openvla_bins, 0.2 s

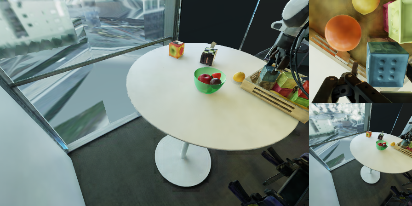R 563 -160 720, 0 71 71, -28 68 -68, 76. Camera 511, -1 -70 -71

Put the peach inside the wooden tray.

109 110 127 129 155 156 241
